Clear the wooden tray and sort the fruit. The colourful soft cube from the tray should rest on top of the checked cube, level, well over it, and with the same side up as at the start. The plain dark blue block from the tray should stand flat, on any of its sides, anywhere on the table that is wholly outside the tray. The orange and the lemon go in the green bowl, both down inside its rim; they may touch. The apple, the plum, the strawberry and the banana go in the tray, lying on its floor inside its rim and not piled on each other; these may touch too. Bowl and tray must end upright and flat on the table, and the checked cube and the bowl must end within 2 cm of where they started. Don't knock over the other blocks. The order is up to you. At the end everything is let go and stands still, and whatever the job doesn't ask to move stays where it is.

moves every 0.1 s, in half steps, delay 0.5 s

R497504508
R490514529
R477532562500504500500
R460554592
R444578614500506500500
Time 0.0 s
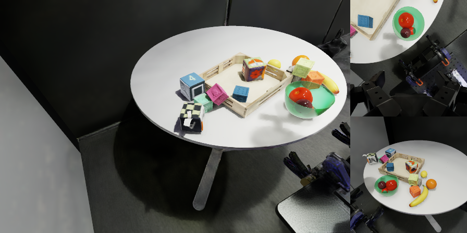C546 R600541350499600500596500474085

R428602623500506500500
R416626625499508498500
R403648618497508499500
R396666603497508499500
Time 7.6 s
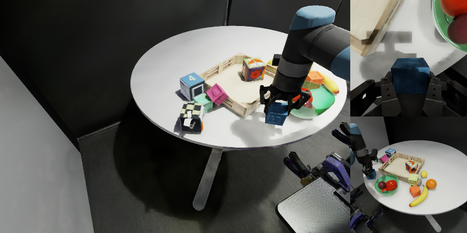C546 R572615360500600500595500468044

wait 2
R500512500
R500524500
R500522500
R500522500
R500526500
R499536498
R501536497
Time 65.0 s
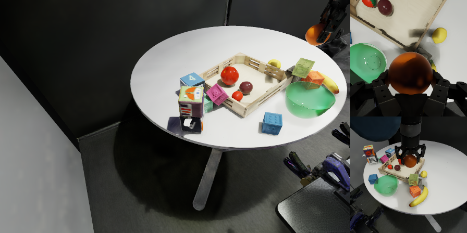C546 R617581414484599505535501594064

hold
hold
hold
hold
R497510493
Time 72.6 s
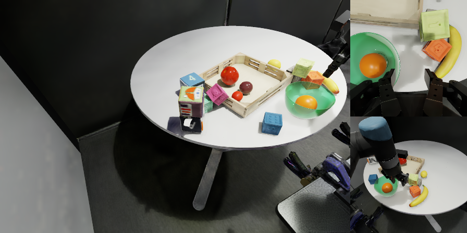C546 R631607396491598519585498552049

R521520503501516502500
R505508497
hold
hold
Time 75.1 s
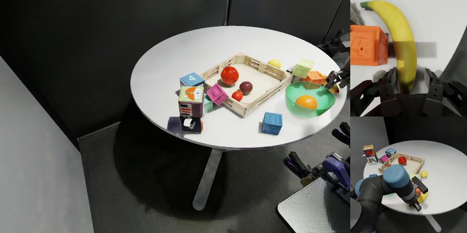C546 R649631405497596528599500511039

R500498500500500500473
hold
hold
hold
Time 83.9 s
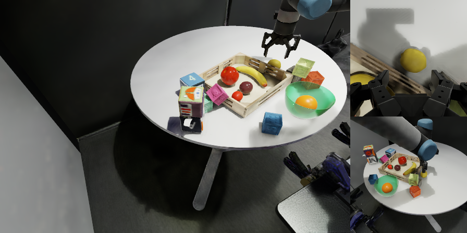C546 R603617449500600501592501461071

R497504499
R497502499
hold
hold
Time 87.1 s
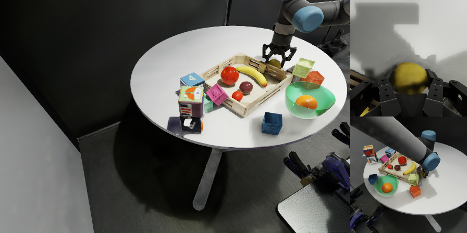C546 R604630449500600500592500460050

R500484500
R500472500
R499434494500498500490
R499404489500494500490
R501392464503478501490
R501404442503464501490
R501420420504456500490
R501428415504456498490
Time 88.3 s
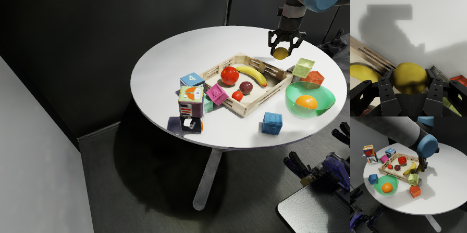C546 R604608439500600500598500478050

R504458445502474499490
R506480480502488499490
R506498504
R505498502
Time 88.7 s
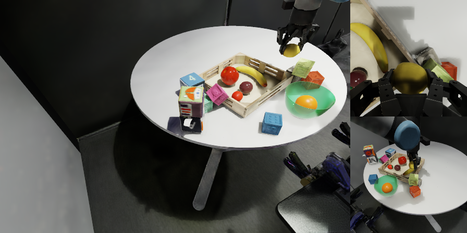C546 R603596422500600502600500507050

R504498503
R504498503
R504498503
R504498503
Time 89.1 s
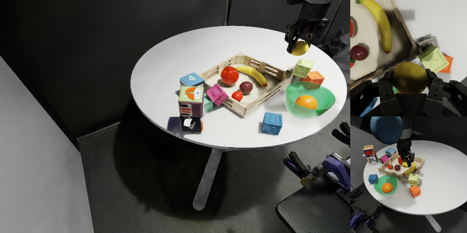C546 R603591414500600503598499519050

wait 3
R500510487
R500536449
R501564402
R502580370
R499572369
R500552402
R500524453
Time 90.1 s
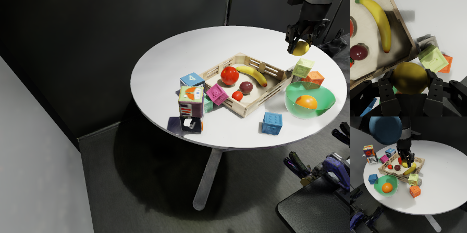C546 R604593411500600504598499519050

R500508487
hold
hold
hold
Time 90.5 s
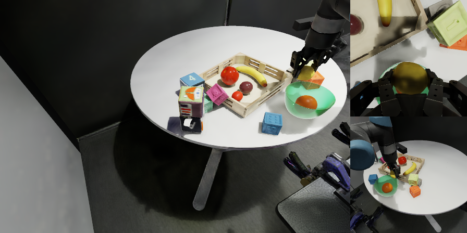C546 R604606389500600504598499519050

hold
R499514498
R499526498
R500534500
R499526498
R499524498
R499522498
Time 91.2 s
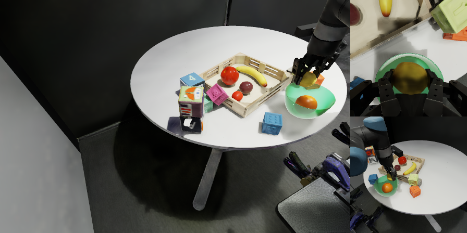C546 R604607388500600504598499519050

R499524498
R499522498
R499518498
R499514498
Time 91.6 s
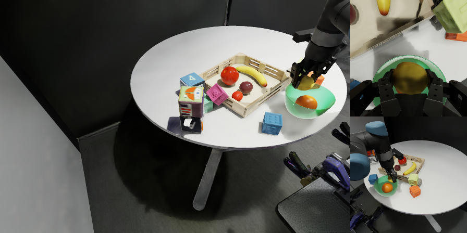C546 R604612388500600504598499519050

R498508496498500501514
R498506496498500501511
R499504498498500501511
R501504497500500500505
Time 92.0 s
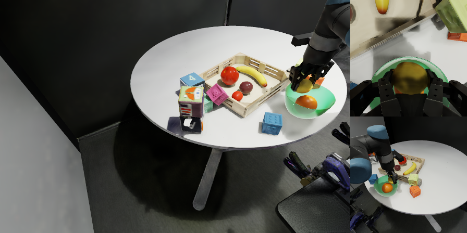C546 R604615388500600504598499519050

hold
hold
hold
hold
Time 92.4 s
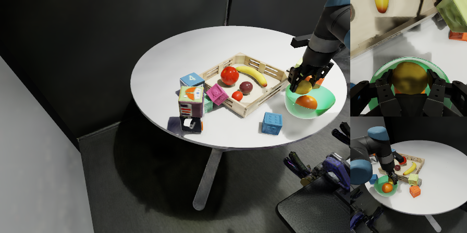C546 R604616388500600503598500519062

hold
hold
hold
R500484500
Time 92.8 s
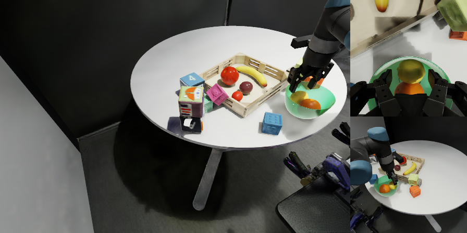C546 R604616388500600503598500519061

R500468500
R500432500
R500408500
R500392500
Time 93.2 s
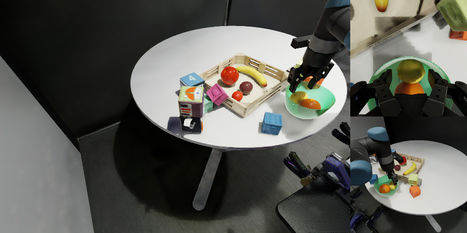C546 R604616388500600503598500519061

R500392500
R500392500500500500523
R500390500500500500523
R499390498500500500521
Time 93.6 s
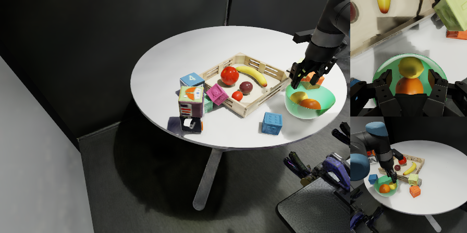C546 R604607387500600503598500519061

R499390498502500499508
R500430500
R500468500
R497496499
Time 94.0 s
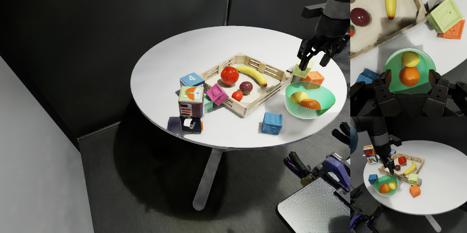C546 R604585387500600502598500519080

R497496499
hold
hold
hold
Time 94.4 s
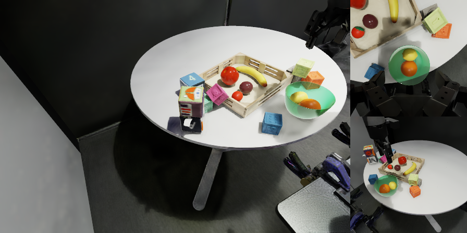C546 R604574387500600503598500519084

hold
hold
hold
hold
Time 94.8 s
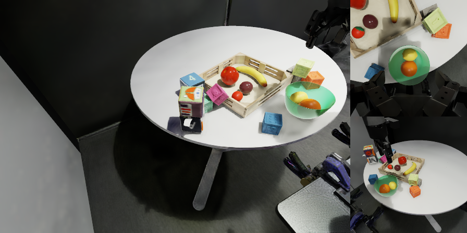C546 R604574387500600503598499518084

hold
hold
hold
hold
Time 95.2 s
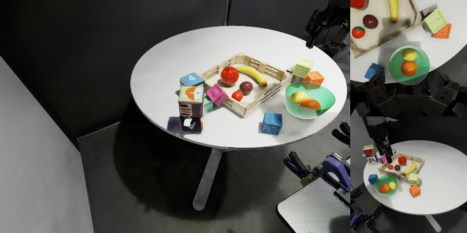C546 R604574387500600503598499518084

hold
hold
hold
hold
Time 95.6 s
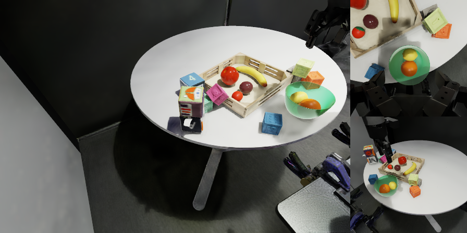C546 R604574387500600503598499519084

done
